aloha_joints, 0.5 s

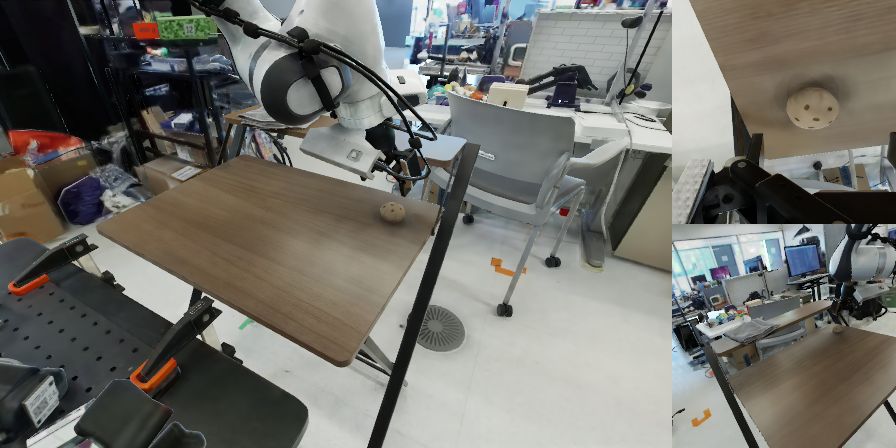R joints -3 53 -8 -95 28 170 -24, 744 -162 96, 40 -7 -92, 18 98 1, 88. Camera 229 -383 393, 69 45 -57, 53 -85 -2
[-0.061, 0.917, -0.137, -1.658, 0.488, 2.974, -0.412, 0.99]

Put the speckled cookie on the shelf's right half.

[-0.078, 1.129, -0.134, -1.422, 0.464, 2.952, -0.374, 1.00]
